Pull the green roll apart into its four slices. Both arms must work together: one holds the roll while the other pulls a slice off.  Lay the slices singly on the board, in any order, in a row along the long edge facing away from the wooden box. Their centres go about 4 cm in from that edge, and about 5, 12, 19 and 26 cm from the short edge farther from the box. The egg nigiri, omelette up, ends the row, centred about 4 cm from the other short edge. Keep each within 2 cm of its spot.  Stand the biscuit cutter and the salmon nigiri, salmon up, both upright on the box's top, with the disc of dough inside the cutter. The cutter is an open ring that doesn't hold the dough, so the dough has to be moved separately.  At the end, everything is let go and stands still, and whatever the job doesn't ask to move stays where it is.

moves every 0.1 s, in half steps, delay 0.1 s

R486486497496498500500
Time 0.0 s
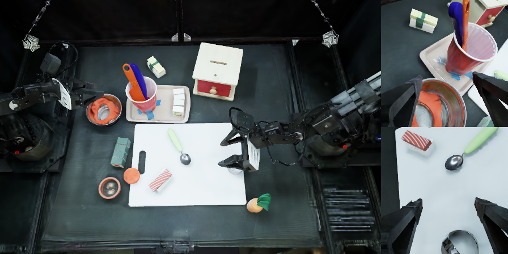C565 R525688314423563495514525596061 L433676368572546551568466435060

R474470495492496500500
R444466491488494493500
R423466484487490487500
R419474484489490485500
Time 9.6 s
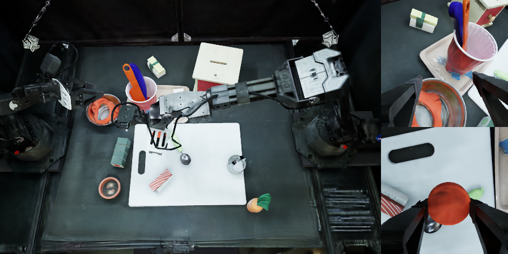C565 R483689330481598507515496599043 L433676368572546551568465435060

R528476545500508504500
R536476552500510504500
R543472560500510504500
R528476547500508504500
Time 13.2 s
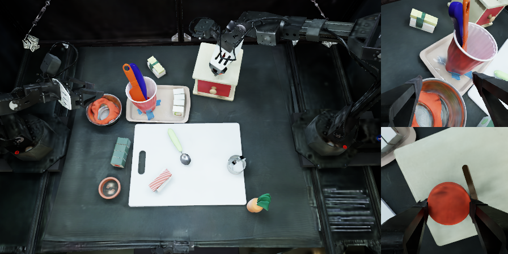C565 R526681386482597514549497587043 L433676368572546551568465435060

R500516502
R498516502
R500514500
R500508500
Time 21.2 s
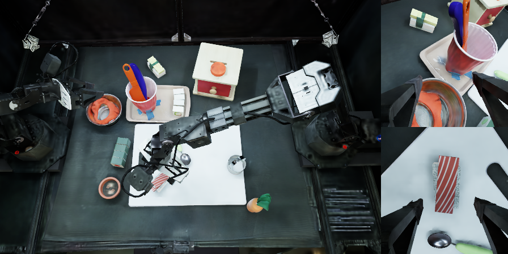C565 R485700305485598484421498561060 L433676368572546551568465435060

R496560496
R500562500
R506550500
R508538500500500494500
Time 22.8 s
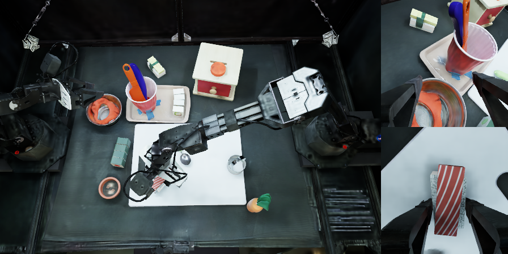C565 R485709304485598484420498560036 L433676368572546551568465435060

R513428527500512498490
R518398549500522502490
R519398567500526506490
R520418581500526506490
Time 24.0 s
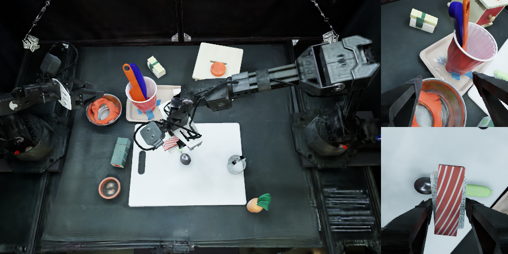C565 R497689328484598489441499581036 L433676368572546551568465435060

R530458578500520504490
R519466561500516504490
R521468561500518504490
R525468563500518502490
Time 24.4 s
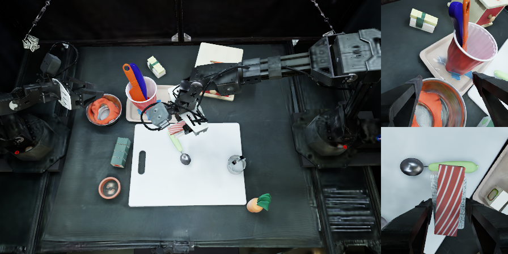C565 R502685338482598491449499586036 L433676368572546551568465435060

R529462573500520504490
R521470561500518502490
R521470559500518504490
R527470563500518502490
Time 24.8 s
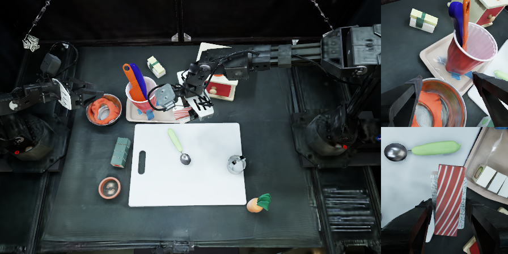C565 R506681348481598492458499591036 L433676368572546551568465435060

R533466576502522502490
R523472559502516502490
R523472559500516502490
R527470563500518502490
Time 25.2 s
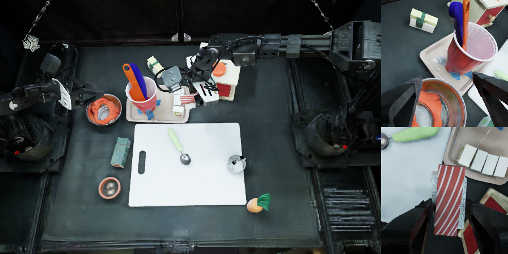C565 R511678357481598495466499594036 L433676368572546551568465435060

R534466578500522502490
R525474559500518502490
R523474557502516502490
R527472561502516502490
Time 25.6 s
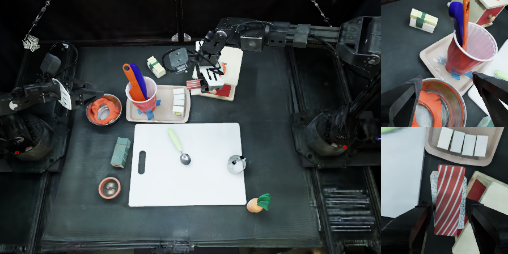C565 R515675367480598496476499597036 L433676368572546551568465435060

R533468576502520502490
R523472559502516504490
R523472559502516504490
R523468567502518504490
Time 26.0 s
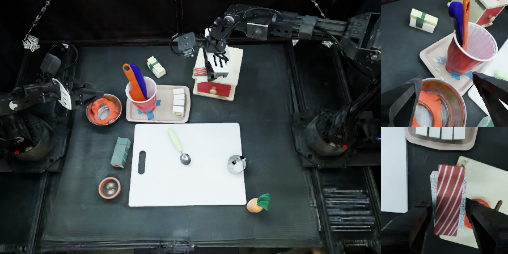C565 R520673376481598498486499599036 L433676368572546551568465435060

R530464580502520504490
R519470563502516504490
R519474563504516504490
R521478569504516504490
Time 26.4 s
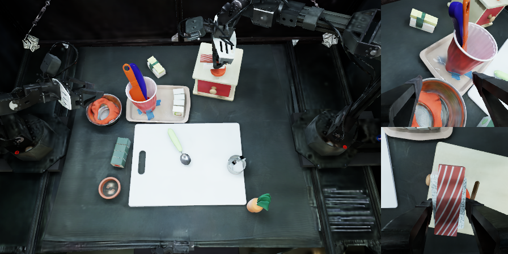C565 R525670386481598500496499600036 L433676368572546551568465435060

R528480581504520504490
R523484565502516504490
R519508559502516502490
R517524557500516502490
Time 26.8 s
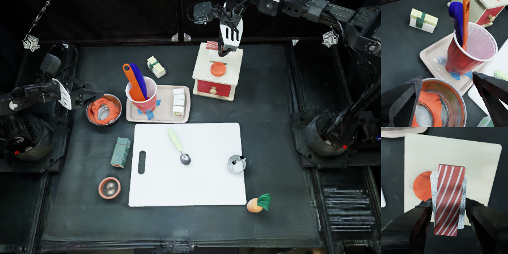C565 R529669396480598503506498600036 L433676368572546551568465435060

R517530559500516502490
R520530549500516500490
R515534531500512500490
R507534518500508500490
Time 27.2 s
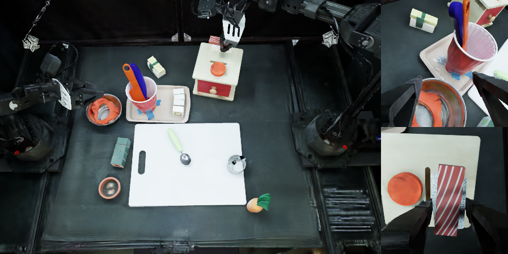C565 R531674403479598505514498599036 L433676368572546551568465435060

R503532512500506500490
R502526508500506500490
R504524508500506500490
R504522508
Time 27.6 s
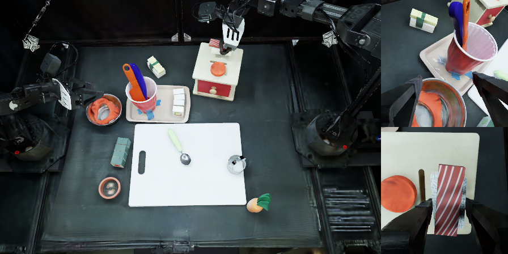C565 R531679404479598506515497599036 L433676368572546551568465435060

R504520508498506500490
R504520508
R504518508
R504510508
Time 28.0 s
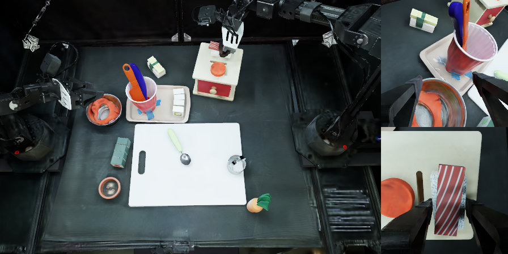C565 R531682404479598506516498599036 L433676368572546551568465435060

R504506508
R504504506
R506504508
R504504506
R504502506
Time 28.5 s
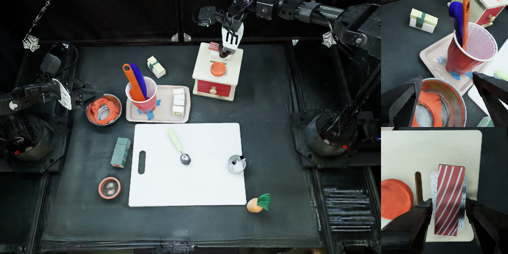C565 R532682404479598505517498599036 L433676368572546551568465435060

R502500504
hold
hold
hold
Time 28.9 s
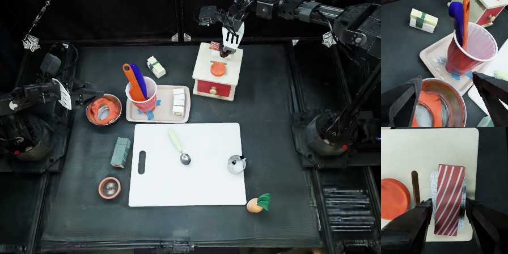C565 R532682405479598505518498598036 L433676368572546551568465435060

hold
L502486504506502502500
L502474510512504503500
L505472530511506517500
L508478548511506531500
R500500502502502500515 L507492558504508540500
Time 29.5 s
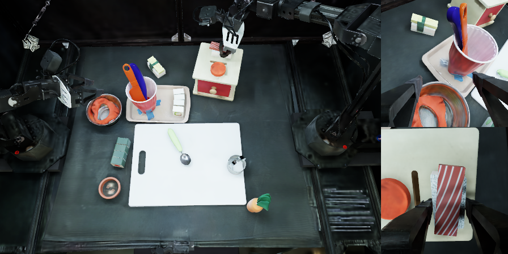C565 R532682404479598505518498598036 L434673371569550552569476431060

R498500500500500500515 L509498560502512542500
R498498500502500500513 L511502559498516538500
L511504559496520538500
L511504559494522534500
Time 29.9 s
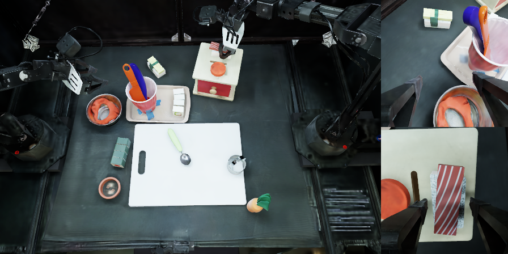C565 R532682405479598506519498598050 L435676381558568545565494424060

L513506559493526532500
R498476498 L515506557493530528500
R500452500 L519504557493532524500
R498426492500494500500 L522502547493530516500
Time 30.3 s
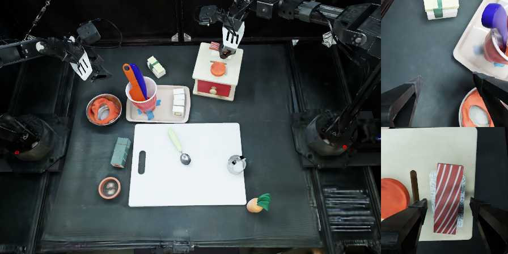C565 R533681404481598505519499598050 L438679390550581531550502414060

R499410482502488502500 L522500539493530512500
R497408478502484502500 L520496533496526508500
R500424458504482502500 L521496531498526506500
R501436440504482504500 L523494529498526506500
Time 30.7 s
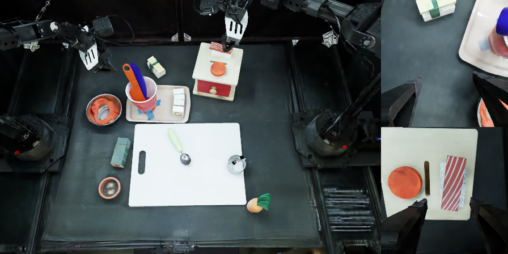C565 R533668401481598503512499599050 L441682395548586519533502406060

R501444428502480504500 L523494529498526504500
R508466418500480500500 L523492527498528504500
R510478414500480500500 L525492525498528502500
R510486410500480500500 L525492523500528500500
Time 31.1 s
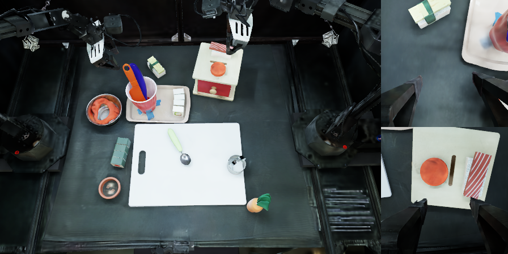C565 R534661389479598502502498600050 L445684399546588508516500401060

R509492442500486500500 L517488517500516498500
R509498442500486500500 L517486517500516498500
R511502432500484500500 L521486517500522498500
R510502416500482500500 L527488519500528498500
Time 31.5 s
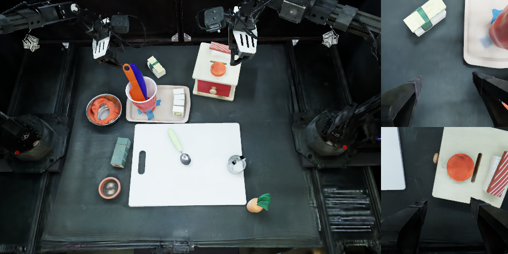C565 R536659378479598501493498600050 L448685401545589500502499400060

R505502440500486500500 L517486515502518498500
R507506442500488498500 L519486513502518496500
R509506434500486498500 L524486511500524496500
R510506416498482500500 L530486511500528496500
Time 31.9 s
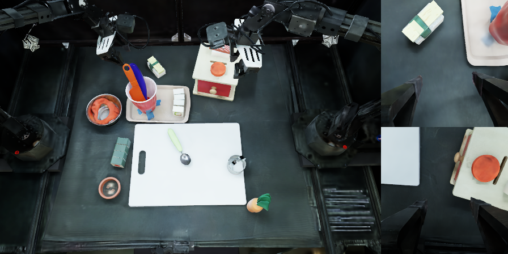C565 R537659367479598499484497599050 L451686403544590493489498401060

R507506442500488500500 L522482507500518494500
R507506442500488500493 L524482509502520494500
R509510432500486498493 L528482507502524494500
R510508416500482498495 L532484507500528494500
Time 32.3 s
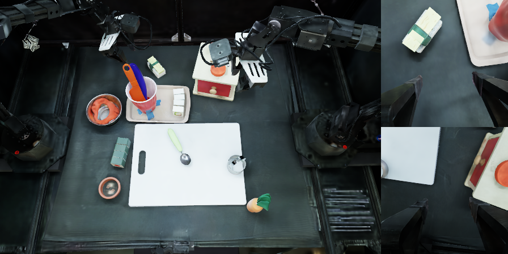C565 R538660356478598497476497597044 L453687405543589487476497403060

R507508442498488498500 L526482503500520494500
R507510446500488500500 L526482503502520494500
R509512438500486500500 L530480505502526492500
R512512418500482498500 L534482506502530490500
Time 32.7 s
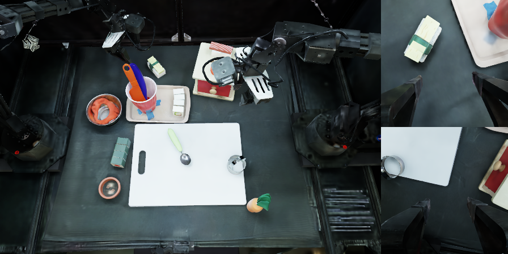C565 R539661345478598496469497595043 L457689406542589480463497407060

R509510440500486498500 L524480503502520492500
R509516444500488498500 L526478503502520492500
R509522438500486498500 L528480505500524492500
R510524420500482498500 L532480505500530490500
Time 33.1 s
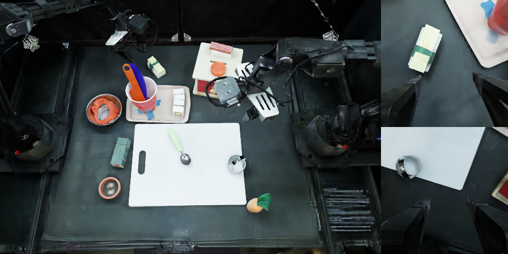C565 R540662334479598494461497592043 L460690407540588474450497413060

R509518444500486498500 L526478503502520490500
R508526450500488498500 L526478503502520490500
R509538446500488498500 L530478505502524490500
R509546430500482498500 L532478505503530488500
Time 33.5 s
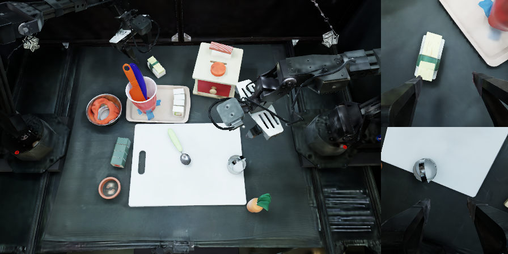C565 R542665324479597492454497589043 L463691408539587468439498421060

R509564440502480496500 L534478504503532488500
R506574458502482496500 L532478505503530486500
R505572472502486498500 L530476503503526488500
R505560478500488498500 L526474503503520488500
